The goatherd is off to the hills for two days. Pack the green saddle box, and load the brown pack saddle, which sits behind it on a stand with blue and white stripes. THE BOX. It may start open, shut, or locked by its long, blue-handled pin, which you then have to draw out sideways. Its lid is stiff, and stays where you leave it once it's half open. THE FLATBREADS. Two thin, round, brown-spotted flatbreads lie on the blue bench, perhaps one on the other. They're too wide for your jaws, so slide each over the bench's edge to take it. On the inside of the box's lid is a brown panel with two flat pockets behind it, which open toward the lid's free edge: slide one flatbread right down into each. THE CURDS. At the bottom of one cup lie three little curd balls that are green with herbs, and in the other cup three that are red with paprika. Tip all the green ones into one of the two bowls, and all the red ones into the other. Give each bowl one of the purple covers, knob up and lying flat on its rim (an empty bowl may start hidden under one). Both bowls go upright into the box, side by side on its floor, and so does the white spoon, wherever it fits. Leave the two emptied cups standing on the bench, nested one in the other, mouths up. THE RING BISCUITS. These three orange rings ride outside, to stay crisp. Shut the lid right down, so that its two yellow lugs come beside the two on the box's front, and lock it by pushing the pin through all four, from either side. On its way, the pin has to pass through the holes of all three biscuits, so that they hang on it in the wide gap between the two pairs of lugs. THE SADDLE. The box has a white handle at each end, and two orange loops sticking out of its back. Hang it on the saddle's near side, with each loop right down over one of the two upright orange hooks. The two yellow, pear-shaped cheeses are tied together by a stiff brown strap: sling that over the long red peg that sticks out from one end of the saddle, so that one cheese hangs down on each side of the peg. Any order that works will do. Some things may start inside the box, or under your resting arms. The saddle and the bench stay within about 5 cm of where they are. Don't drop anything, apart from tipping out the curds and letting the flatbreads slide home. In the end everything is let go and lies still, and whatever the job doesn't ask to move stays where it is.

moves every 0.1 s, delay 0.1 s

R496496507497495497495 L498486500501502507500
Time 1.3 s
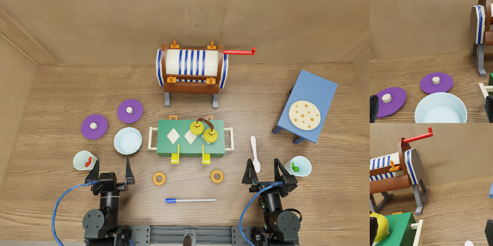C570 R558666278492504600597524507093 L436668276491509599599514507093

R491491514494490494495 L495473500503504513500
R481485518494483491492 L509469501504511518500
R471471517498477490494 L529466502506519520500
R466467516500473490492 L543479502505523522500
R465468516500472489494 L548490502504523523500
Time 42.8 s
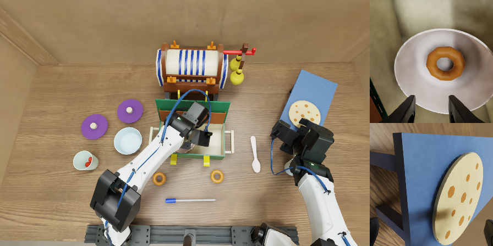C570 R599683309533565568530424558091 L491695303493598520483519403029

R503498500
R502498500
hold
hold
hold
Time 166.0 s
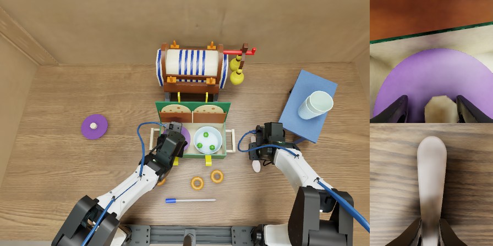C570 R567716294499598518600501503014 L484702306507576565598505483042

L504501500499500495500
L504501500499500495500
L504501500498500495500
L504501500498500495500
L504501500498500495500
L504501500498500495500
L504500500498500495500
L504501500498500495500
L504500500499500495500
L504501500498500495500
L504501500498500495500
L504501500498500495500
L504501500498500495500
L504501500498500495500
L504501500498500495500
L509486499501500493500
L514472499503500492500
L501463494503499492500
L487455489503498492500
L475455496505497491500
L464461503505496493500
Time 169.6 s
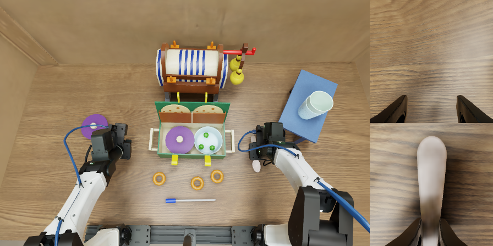C570 R567716294499598518600501503014 L432701299499584555599507491043

L482466528514508492500
L473467528514507492500
L486467526513507493500
L486467526513508493500
L480467527514508493500
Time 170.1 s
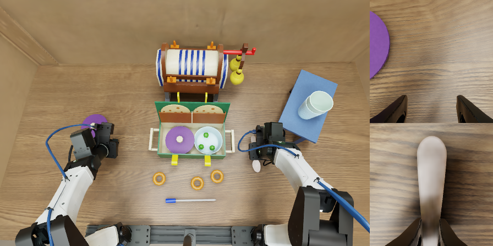C570 R567716294499598518600501503014 L420702300502584554599504490043

L469469527514506494500
L482468526514506495500
L482467527514507495500
L476467527514507495500
L465468528515506496500
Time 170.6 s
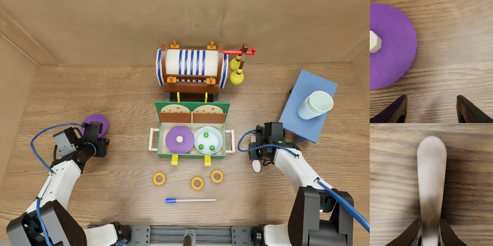C570 R567716294499598518600501503014 L407704301505584554599501489043

L477467526515506496500
L479467527515506497500
L479467528515506497500
L475468528514505497500
L478468527514504497500
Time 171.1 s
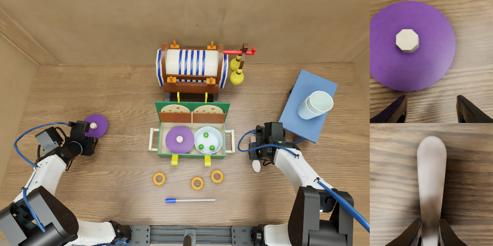C570 R567716294499598518600501503014 L395706303507584554599499488043

L486466527515504497500
L494469528514505497500
L499472528513505497500
L500474529513504497500
L501474529513503497500
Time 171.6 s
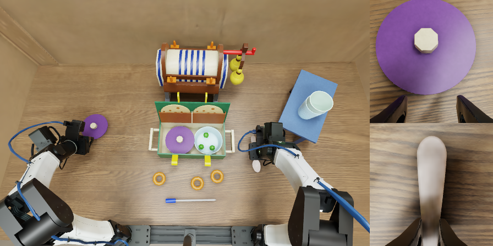C570 R567716294499598518600501503014 L390708304509584553599498486043

L501473530514503497500
L500471531514503498500
L500471532514503498500
L500469532514503498500
L500467531515503498500
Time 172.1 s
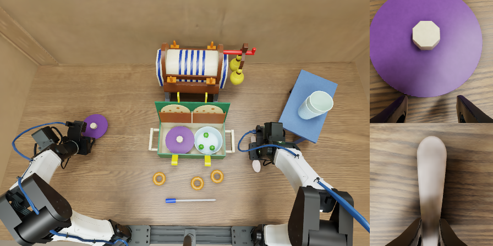C570 R567716294499598518600501503014 L390712304510585552599496486043

L501465530515503498500
L501464530515503498500
L502465529514503498500
L502465529514503498500
L504469524513503497500
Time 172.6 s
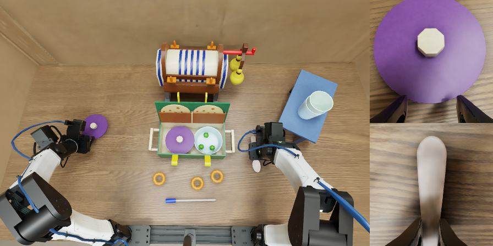C570 R567716294499598518600501503014 L388710307510583554599498485043

L507477516509502496500
L506483509506502497500
L504486506505501498500
L501489504503501500500
L500492502
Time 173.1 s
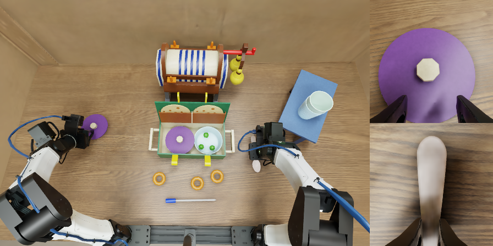C570 R567716294499598518600501503014 L390705312514578561598496483043

L499497501
hold
hold
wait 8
L500509506
L501516511500499501500
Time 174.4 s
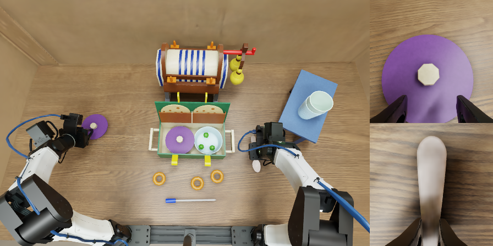C570 R567716294499598518600501503014 L390703312513577562598497483043

L501521515500499501500
L502528511
L501529507496498498500
L500524506497498499500
L499520506
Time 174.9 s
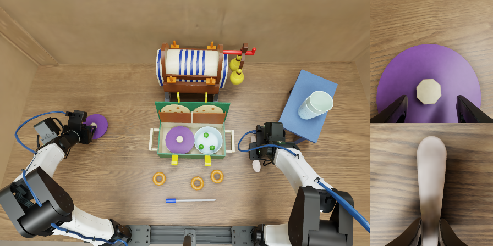C570 R567716294499598518600501503014 L391707318511577563598501482043

L499520506
L499521505498499498500
L500521505498499498500
L500520504
L500518503498499498500
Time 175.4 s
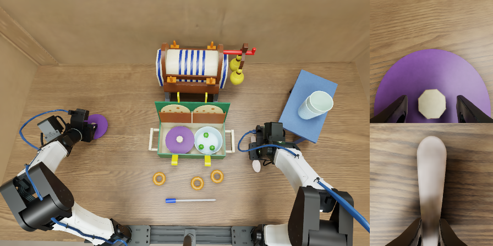C570 R567716294499598518600501503014 L390710320511576564598502482043

L500516501498498498500
L500515499498498498500
L500515499497499498500
L501515498497499498500
L501515498497499498500
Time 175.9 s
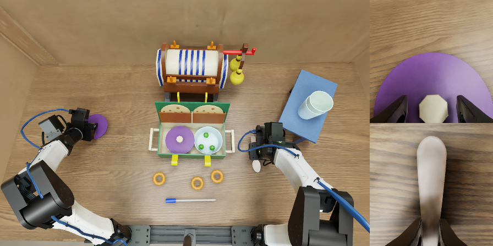C570 R567716294499598518600501503014 L390710321510576564598502482043

L501513497497499498500
L501508498
L500504499
hold
hold
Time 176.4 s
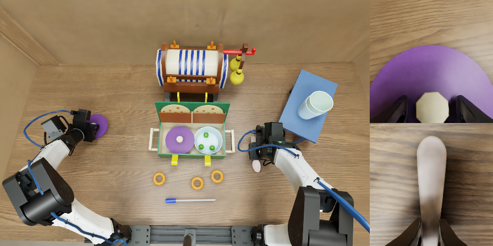C570 R567716294499598518600501503014 L390714321511578562599500483043

hold
hold
hold
L500500500500500500460
L500500500500500500460
L500500500500500500475
L500500500500500500475
L500500500500500500475
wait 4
L499490501501500501490
L499480502502500501490
L507467497
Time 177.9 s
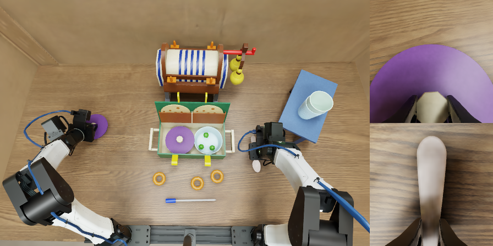C570 R567716294499598518600501503014 L390714321511578562599500483026

L516455492502500501490
L530443488503501501490
L543441484
L546455482501500500490
L544470482
